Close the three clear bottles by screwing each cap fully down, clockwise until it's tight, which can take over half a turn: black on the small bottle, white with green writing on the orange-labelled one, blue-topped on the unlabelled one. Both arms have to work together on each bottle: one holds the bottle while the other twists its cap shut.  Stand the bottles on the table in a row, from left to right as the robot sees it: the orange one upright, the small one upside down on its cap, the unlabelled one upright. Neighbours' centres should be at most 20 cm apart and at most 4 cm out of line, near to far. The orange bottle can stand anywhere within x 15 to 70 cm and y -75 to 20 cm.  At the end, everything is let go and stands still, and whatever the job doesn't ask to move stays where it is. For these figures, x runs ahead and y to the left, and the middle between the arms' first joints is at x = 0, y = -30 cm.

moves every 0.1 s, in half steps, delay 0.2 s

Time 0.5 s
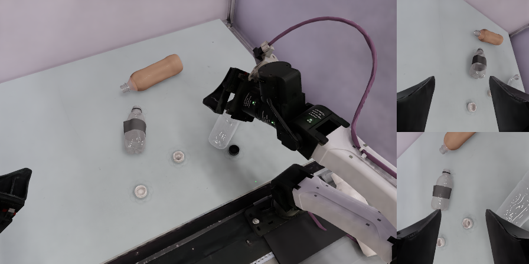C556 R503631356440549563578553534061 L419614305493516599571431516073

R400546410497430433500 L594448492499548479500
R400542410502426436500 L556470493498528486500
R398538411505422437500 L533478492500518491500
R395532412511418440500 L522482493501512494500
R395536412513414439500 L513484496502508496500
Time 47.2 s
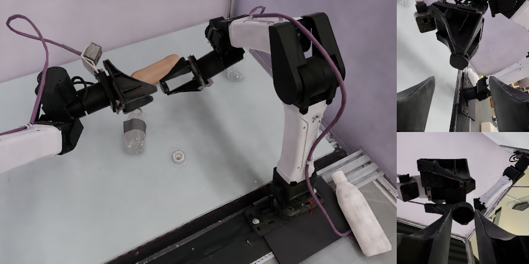C556 R479625370413534465549550428029 L472622364583502555528413460073

hold
hold
hold
hold
hold
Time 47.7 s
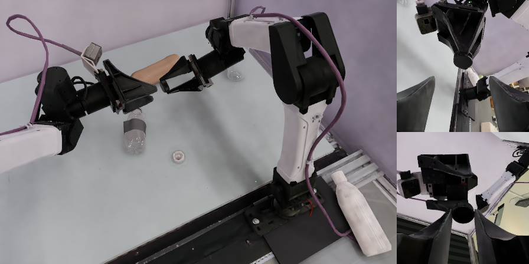C556 R479624369413533464548548427029 L472622364583502555528413460073

L509500505
L520498510499498502500
L527500514
L530506516
L531518514495500502500
L524528515492500503500
L521536516489498503500
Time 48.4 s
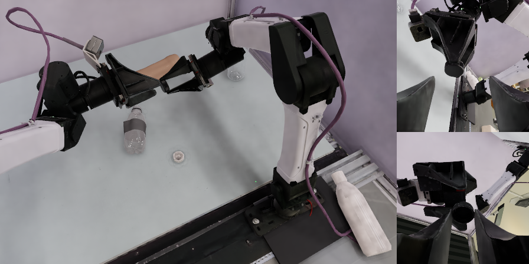C556 R479624369413533464548548427029 L475617366584499555528414456073

L522546518487498502500
L522552518485498503500
L521554516485500503500
L516552513485500503500
L515550510487500504500
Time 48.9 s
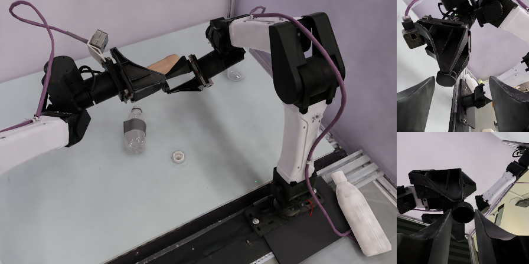C556 R479625370413533464548548427029 L477615368583498555528415455073

L514550507487500504500
L512550506487500502500
L512550506487500502500
L512550506487500502500
L512546506487500502500
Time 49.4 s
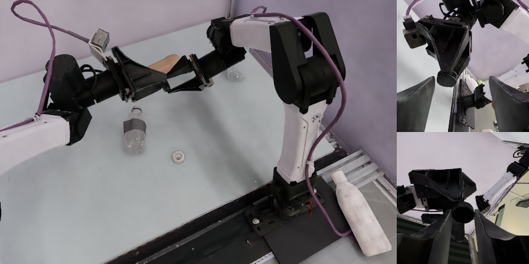C556 R479625370413534465548548427029 L478616368583498555528415456073

L508532502492500503500
L499510502
L493494501
L493492501
L494492499
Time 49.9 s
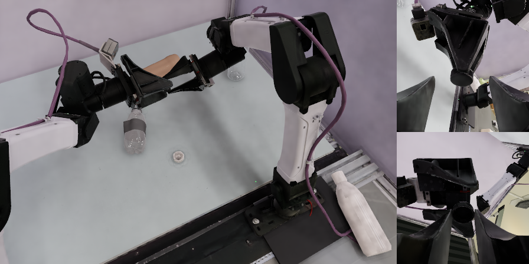C556 R480625370413534465548548427029 L480623369583503555529412461073

L494492499
L496492498
L499492497
L499492497
L499492497
L499492497
L497490501503500499460
L496490503501500498460
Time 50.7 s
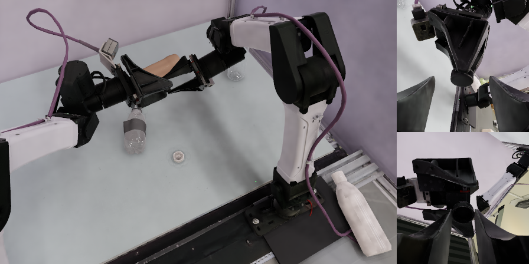C556 R479625370413534465548548427029 L480623369583503555529413461068

L496490503500500500460
L496490503501500498464
L496490503501500498469
L496490503500500500471
L496490503500500500471
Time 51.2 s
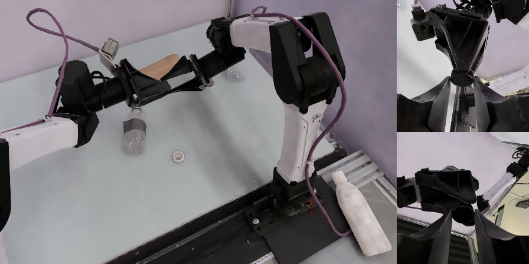C556 R479625370413534465548548427029 L480623369584503555529413461029

L496490503500500500471
L496490503
L496492503
L496492503
L496492503
L496492503
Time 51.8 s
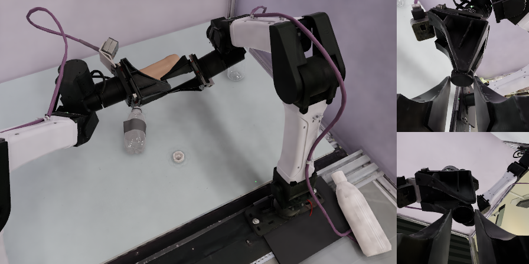C556 R479625370413533465548548426029 L480623369584504554529412461029

L496494503
L496494503
L497494501
L497494501
L497494501
L497494501
L497494501
L497494501
L499496502
L499496502
L499496502
L499496502
L499496502
L499496502
hold
R502502501501500498540
R500502500501500498540 L499496502
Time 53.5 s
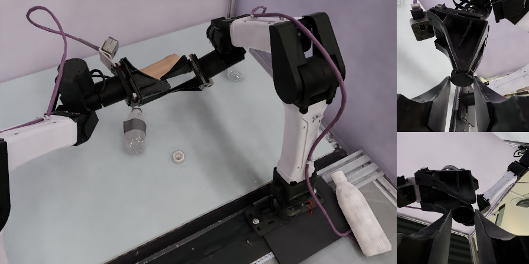C556 R479624370412533464548548427030 L480622369584504554529412461029

R500502500501500498540
R499502502496502498521 L507508495
R499500502496502498518 L516522490496504500490
R499500502496502498511 L515528492493502501490
L513526493493502501490
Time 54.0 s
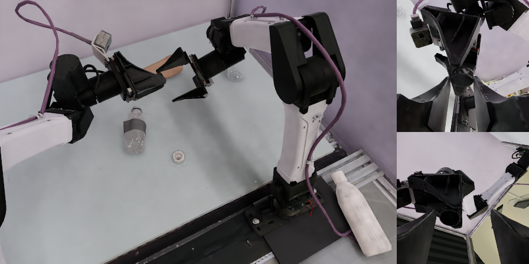C556 R479625370413533464548550428085 L477618370583501556529414458029

L511528492493502501490
L511528492493502501490
R517500511 L492526485493502501490
R534500522 L473518479494500499490
R536518521512486481500 L429504472479500489490
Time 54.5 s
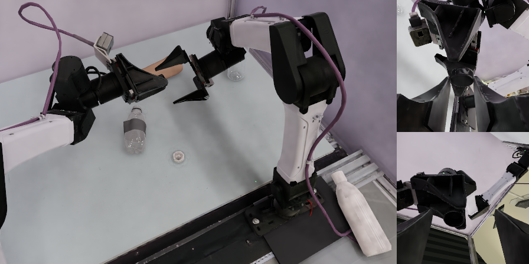C556 R480625369413533464548548427085 L479621369583502555529413460029

R535536520526472464500 L391482466466500478490
R509558496544454442500 L351454466453500464490
R492574469557442426500 L335442462444500455490
R474582455569440414500 L341444456436506449490
R468586461580442411500 L351454448429510445490
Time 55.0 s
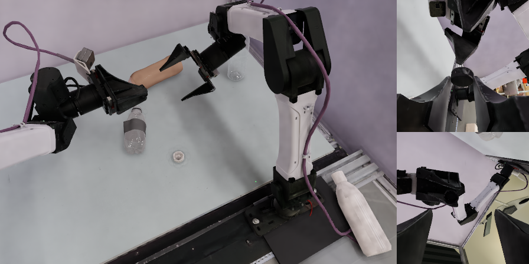C556 R480632371432561459572545448085 L455621365580504560515402486029

R472582488593452416500 L362460444427514444490
R474574516602464420500 L368460443428514447490
R465558538615476431500 L395462450442514456490
R454538555624482443500 L421468457453514464490
R439514561631490460500 L460474468469514477490
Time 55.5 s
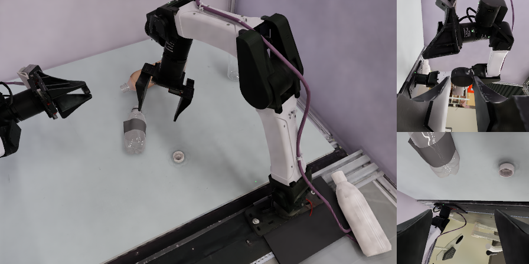C556 R471646361482598488598518497085 L428617360580502560484404524029

R427490566637494474500 L483480476481512485490
R425482562635502491500 L496484482490510493490
R426478556633506504500 L496486487496508495490
R448490556600510511500 L495486488497506496490
R463496562570512516500 L495486488499506497490
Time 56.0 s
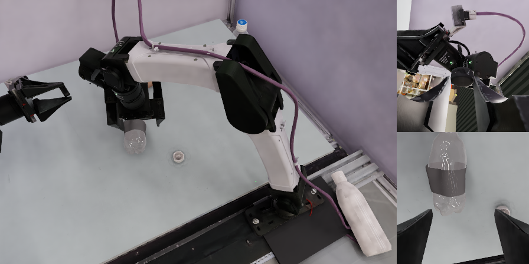C556 R459653360496588547598496517085 L425615358582501557477409535029

R475480561544514519500 L497488492
R487472559532514517500 L497490494
R489468546522512514500 L495492497
R495472536518508509500 L494492499
R499472533517508507500 L495492502
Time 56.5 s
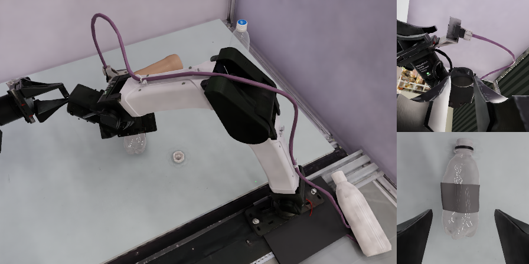C556 R455656363492574567599496515085 L425615356584501554477410537029

R500474531515508506500 L496494503
R501476528513506505500 L499496502
R502480519509504505500 L501498503
R500484509505502503500
R499488502
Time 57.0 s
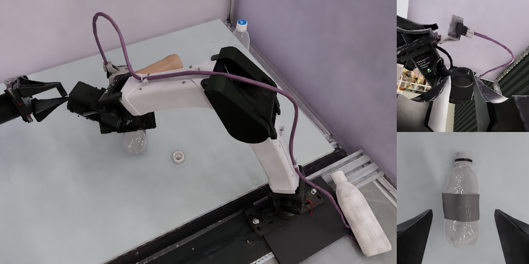C556 R454654367493570571599498512085 L425614356584501555477409536029

R499492497
R499494497
R500496496
R500498496
hold
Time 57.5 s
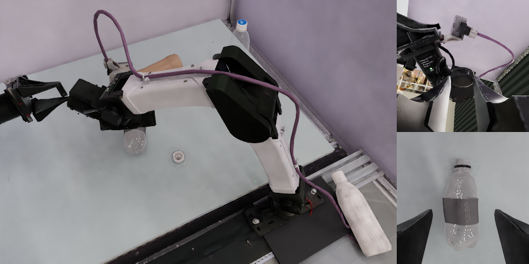C556 R454652368493569572599499511085 L425614356584500555477409536029

R500502496
R500502496
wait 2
R498520499498502499500
R495540497
R495556497500504500500
R496570498
R497576501
R495574502
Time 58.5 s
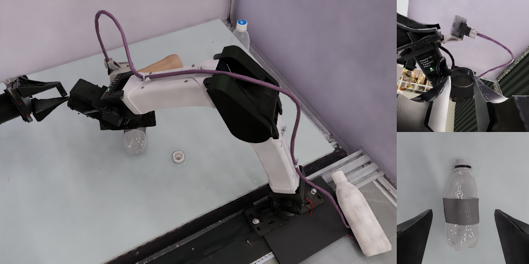C556 R455655367493569572599500510085 L424614356584500555477409536029

R493568501
R493562501
R496558500
R497558501
R498558499
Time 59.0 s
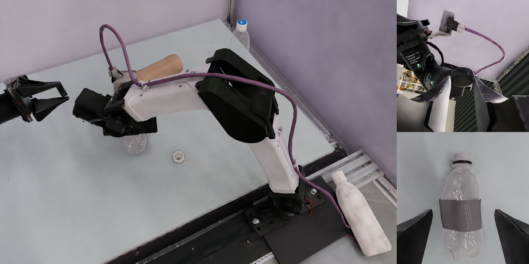C556 R454660368492569572600501510085 L424614356584500555477409536029

R498560499
R500554500
R501548498
R501542498
R501538498
